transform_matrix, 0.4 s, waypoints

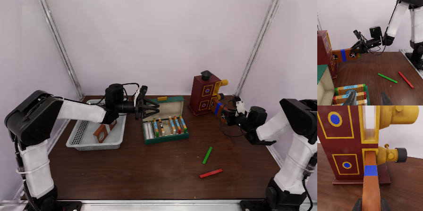R 447 -366 106, 93 31 -20, 31 -95 -1, 21. L 333 18 225, 0 -100 -6, -100 0 1, 31. Camera -176 10 659, 77 0 -63, 0 -100 0
right matrix: 0.196 0.311 0.930 0.447 0.056 -0.950 0.306 -0.366 0.979 -0.007 -0.203 0.106; gripper: 0.021
left matrix: 0.007 -1.000 -0.003 0.333 -0.061 0.002 -0.998 0.018 0.998 0.007 -0.061 0.225; gripper: 0.031

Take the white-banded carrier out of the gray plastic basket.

right matrix: 0.190 0.303 0.934 0.455 0.055 -0.953 0.298 -0.363 0.980 -0.005 -0.198 0.104; gripper: 0.000
left matrix: 0.003 -1.000 -0.002 0.332 -0.069 0.002 -0.998 0.018 0.998 0.003 -0.069 0.225; gripper: 0.032
